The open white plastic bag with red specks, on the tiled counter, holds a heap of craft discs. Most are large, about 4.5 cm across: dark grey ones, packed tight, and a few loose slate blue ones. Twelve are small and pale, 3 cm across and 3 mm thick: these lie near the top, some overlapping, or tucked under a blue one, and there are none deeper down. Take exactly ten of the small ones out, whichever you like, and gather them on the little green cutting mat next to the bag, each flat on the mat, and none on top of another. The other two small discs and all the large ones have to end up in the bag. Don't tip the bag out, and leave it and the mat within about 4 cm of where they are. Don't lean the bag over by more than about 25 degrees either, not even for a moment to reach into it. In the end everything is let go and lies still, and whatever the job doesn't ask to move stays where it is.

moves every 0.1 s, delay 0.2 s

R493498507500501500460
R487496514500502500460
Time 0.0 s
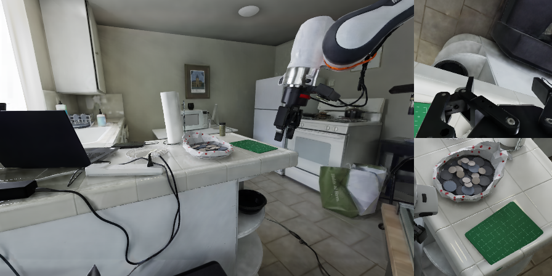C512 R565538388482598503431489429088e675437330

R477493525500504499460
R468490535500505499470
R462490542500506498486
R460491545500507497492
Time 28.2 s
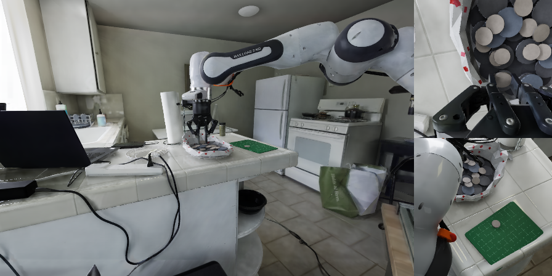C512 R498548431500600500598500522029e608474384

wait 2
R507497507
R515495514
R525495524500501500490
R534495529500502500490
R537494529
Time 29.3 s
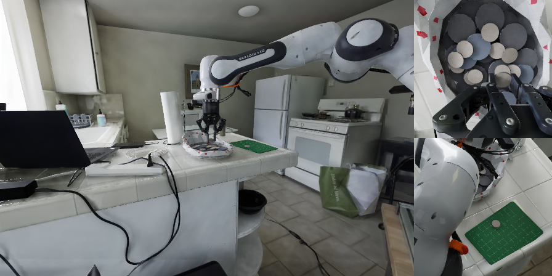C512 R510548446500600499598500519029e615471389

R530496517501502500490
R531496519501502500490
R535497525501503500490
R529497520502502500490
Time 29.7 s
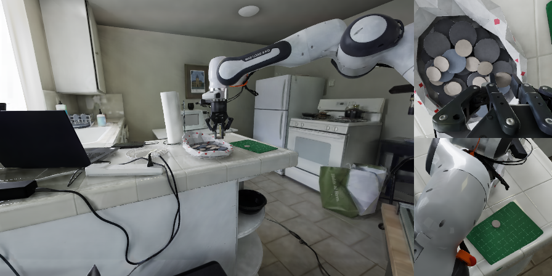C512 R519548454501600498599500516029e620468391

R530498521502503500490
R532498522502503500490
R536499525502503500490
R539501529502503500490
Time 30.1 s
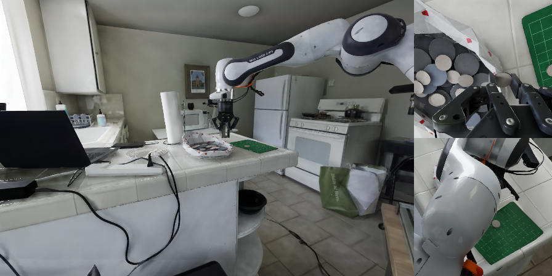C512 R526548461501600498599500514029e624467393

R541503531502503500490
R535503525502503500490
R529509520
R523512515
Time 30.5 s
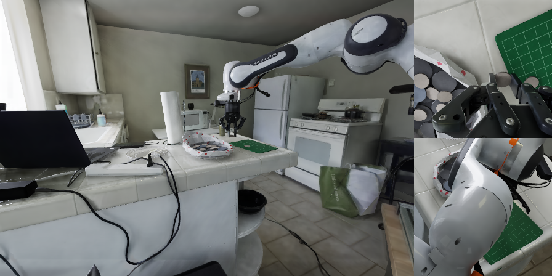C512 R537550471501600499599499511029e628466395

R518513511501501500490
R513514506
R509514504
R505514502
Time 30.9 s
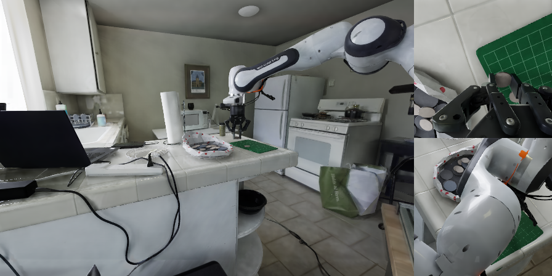C512 R543554475501600499600499510029e630466396

R503512502
R502511502
R501510502
R501508502
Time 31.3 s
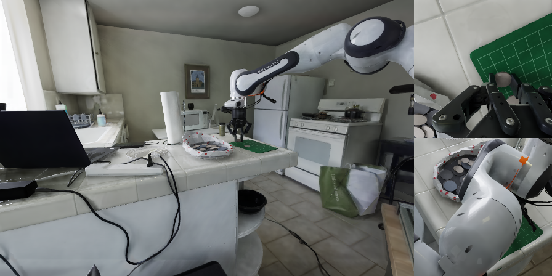C512 R544558475501600499600499510029e630466397

R500507502
R500505502
R501503503502501501514
R501503503502501501513
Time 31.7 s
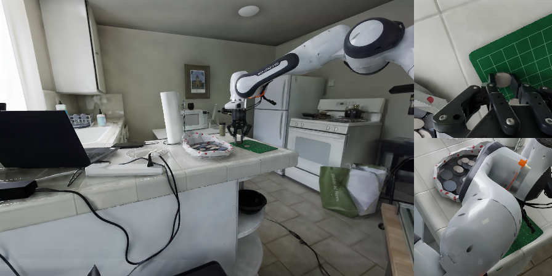C512 R544560475501600498600499510029e630467397

R501500503502501501513
R501497502
R502496501
R502496501
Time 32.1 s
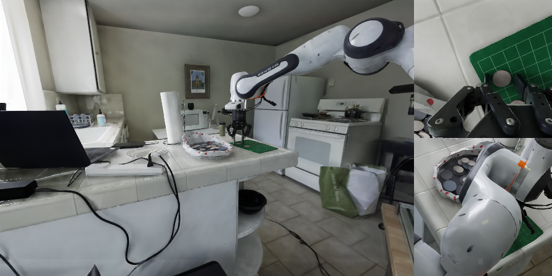C512 R544560476500600499600500510042e630467397

R502496500
R502496500
R502496500
R502496500
R502496500
R503496499
R502497498
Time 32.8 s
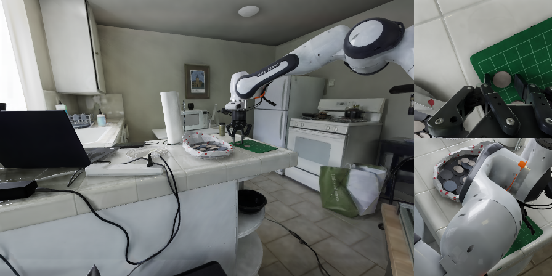C512 R544560476500600500600500510042e631467397

R502499498
hold
hold
hold
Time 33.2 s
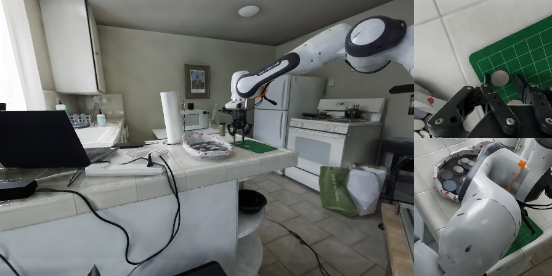C512 R544559476500600500600500509042e631466396

hold
hold
hold
hold
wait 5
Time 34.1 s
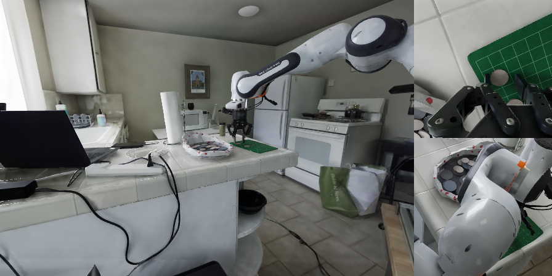C512 R545559476500600500600500509042e631465396

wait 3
R497487500
R496475500
R481461494501502501500
R469450488
R459458482501503500500
R453470480501503500500
R453483482500504500500
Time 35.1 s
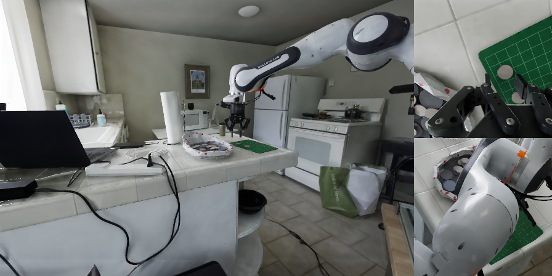C512 R536546473498600503600502506042e628465393

R466495490500503499500
R467501496500503499500
R465505498501504499500
R460504497502504499500
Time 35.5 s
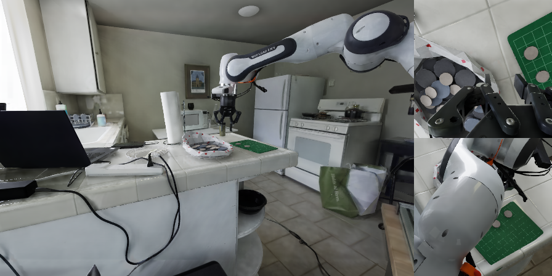C512 R523542466496600504600504503042e622467391

R467504499502503499500
R466507499503503498500
R466510500503503498500
R466512501504504498500
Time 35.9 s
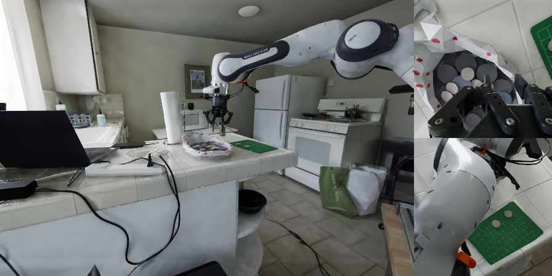C512 R513542462494600504600506501042e616472391

R472512503504503497500
R479517505504503497500
R487520508503502497500
R492521510503502497500
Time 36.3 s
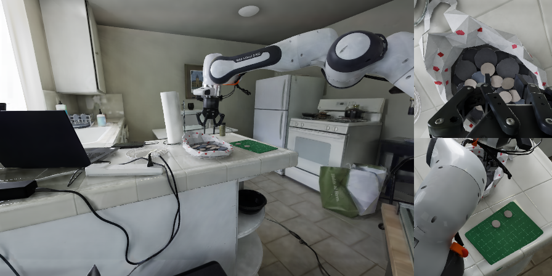C512 R502545459493600505600507498042e609480390

R496520510503502497500
R497517510503502497500
R499512510503502498500
R500511510503501498500
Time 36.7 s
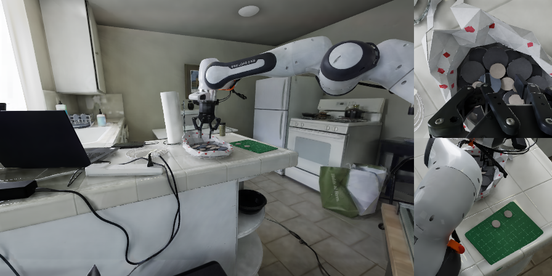C512 R500549458494600505600506497042e606484390

R501511511504501498500
R501513511504501498500
R501515511504501498500
R502515510504501498500
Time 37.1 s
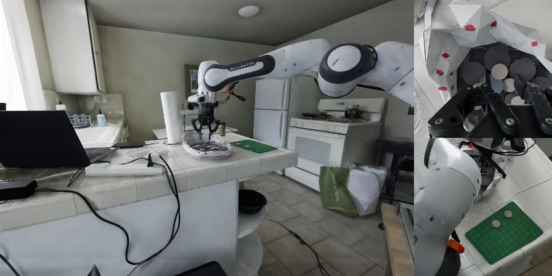C512 R499551458494600505600506497042e605485390

R502512510504501498500
R503509509504500498500
R504507509504500497500
R504506509504500497500
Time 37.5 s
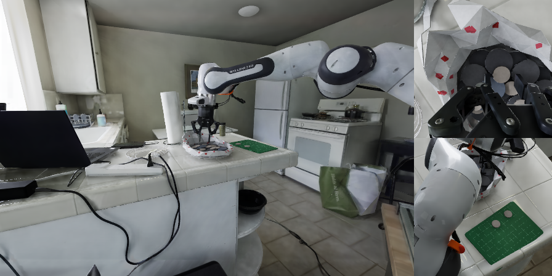C512 R499553458493600505600507496042e605486391

R504506509504500497500
R503506506502500498500
R501505504
R500502503
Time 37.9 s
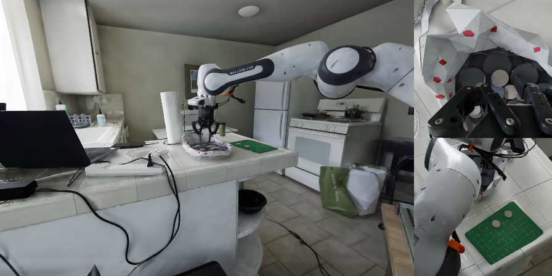C512 R500554460495600508600505496042e605487391

R499500502
R498498501
R498498500
R499498500
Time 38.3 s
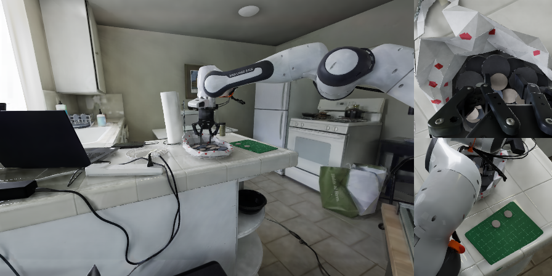C512 R500555461496600508600504496042e605487391

R499500499
hold
R501501498
R501500498
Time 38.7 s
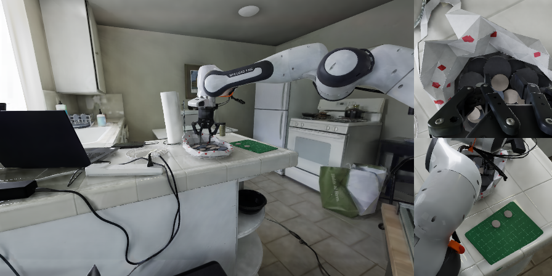C512 R500555461495600508600505496042e605488391

R501499498
R501499499
hold
hold
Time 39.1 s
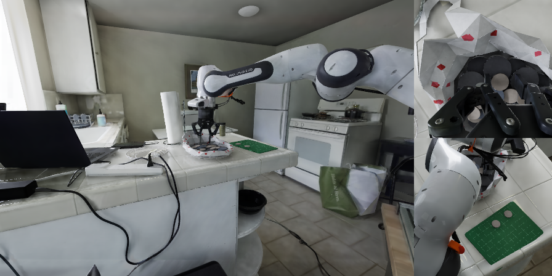C512 R500555461496600508600505496042e604488391

hold
R500500500505504498500
R500500500509508496500
R499501500513511495500
R498501499515513493500
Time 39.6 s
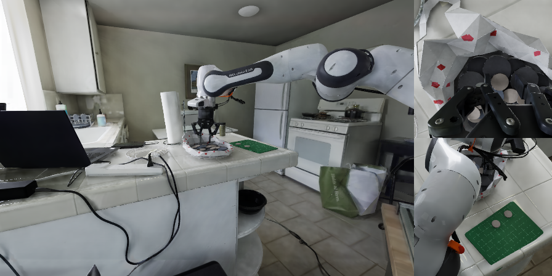C512 R500555461497599510600504494042e604488390

R499506500512509495500
R501510502508506497500
R503511505505503499500
R505511508503502500500
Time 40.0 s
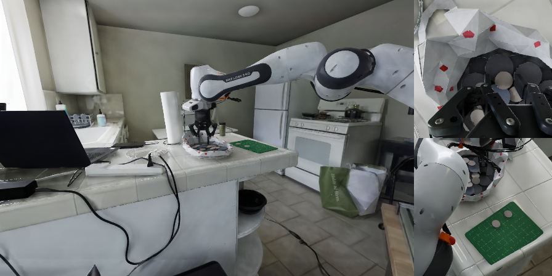C512 R498556459504598521599500484042e601489387

R504508508502501500491
R503506506502501500491
R503505505502500500477
R503506505502500500486
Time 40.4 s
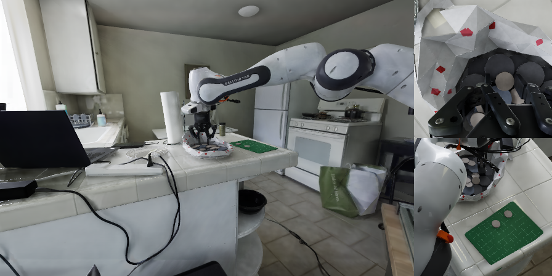C512 R498557460504597522599499483032e601489386

R503505505502500500487
R504505504502500500490
R505498503501500500490
R506491501501501499490
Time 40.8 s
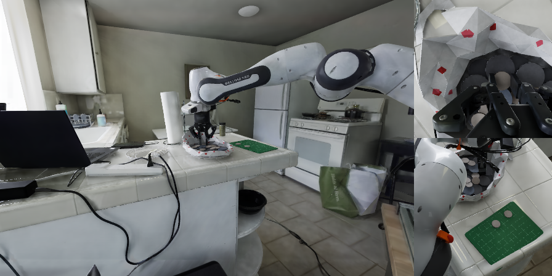C512 R498557461504597523599500483029e601489386

R507484500
R506477500
R506469498
R505463497
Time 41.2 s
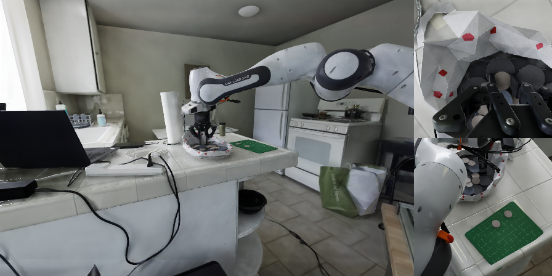C512 R498556461504597523599500483029e601488386

R504469497
R502478496
R502487496
R502492496
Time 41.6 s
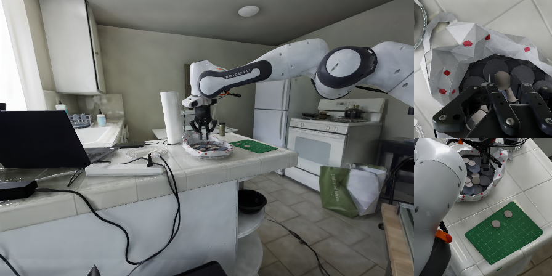C512 R499549462504597524598500482029e601487386

R502493497
R502493497
R501493497
R501494497
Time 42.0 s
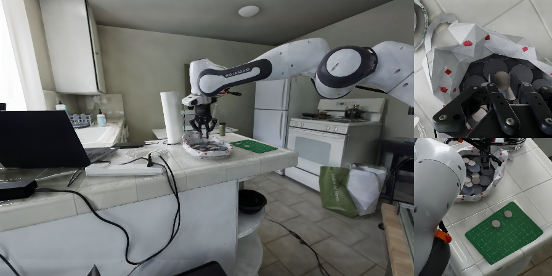C512 R499548461505597524598500482029e601487385

R500496498
R500498498
hold
hold
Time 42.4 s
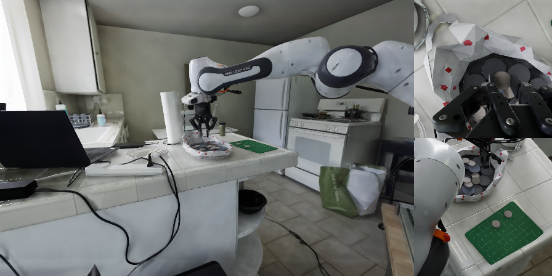C512 R500547461505597524598499483029e601487385

hold
hold
hold
hold
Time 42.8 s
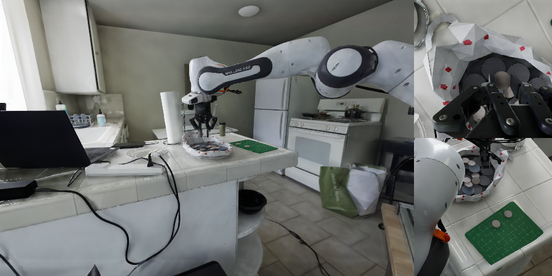C512 R500547461505597524598499483029e601487385

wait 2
R513500499499498501490
R525500497498497501490
R539501495497495501490
R551500492495494501490
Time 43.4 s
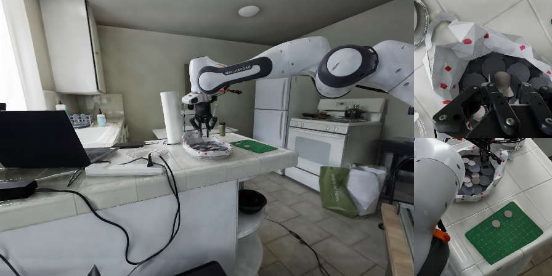C512 R500547461504597523599500483029e603483385

R558500487494493501490
R545501485496494501490
R544502482496493501490
R543504480495492501490
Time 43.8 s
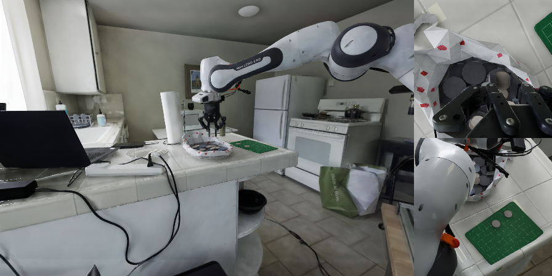C512 R514546462503598519599499488029e613471386

R546505480494490502490
R538504484496492502490
R541503486496492502490
R542504484496492502490
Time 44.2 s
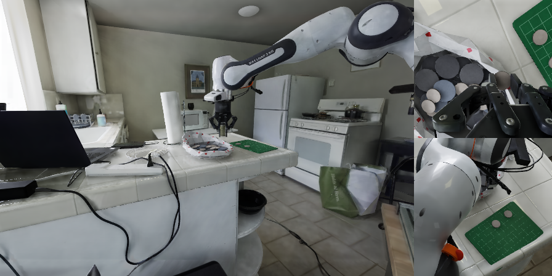C512 R526547460502599513600498495029e622461384

R545505483495491502490
R536504485496492502490
R538504486497492501490
R539506485497492501490
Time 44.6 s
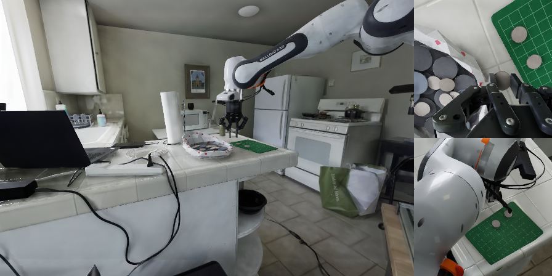C512 R538548458501600507600498502029e630454382

R539507485497492502490
R539512486497493502490
R536514487498494502490
R529515487498494501490
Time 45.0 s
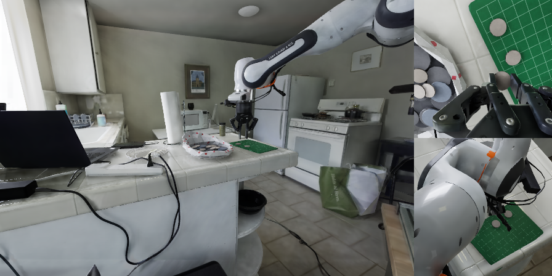C512 R551550456501600502600499510029e636450379

R520516488499495501490
R512516490500496501490
R506515491501497502490
R503513493501498502490
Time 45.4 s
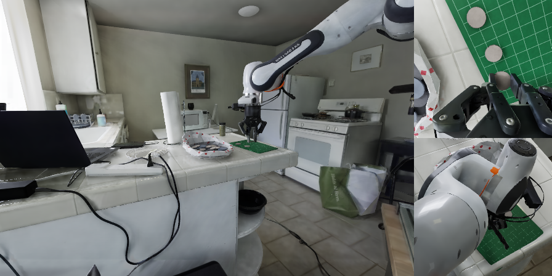C512 R558555454502600499599498513029e639448378

R501511494501498502490
R500510495
R498508496501498502490
R497507496
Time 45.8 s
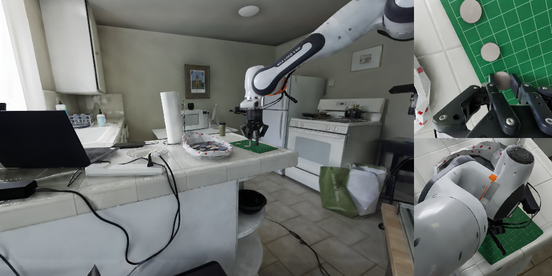C512 R559558453502600499599498514029e640448378

R497506497
R497505498501499502514
R497505498501499502513
R496502498502499502513
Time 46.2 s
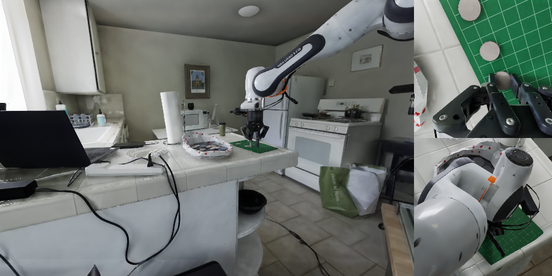C512 R559559453502600499599498514029e640448378

R496500498502499502500
R496500498
R496500497
R497500497
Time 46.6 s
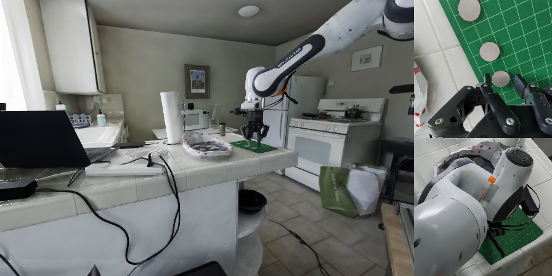C512 R559559453502600499599498514042e640448378

R497500497
R498500497
R500500498
R502499499
R502499500
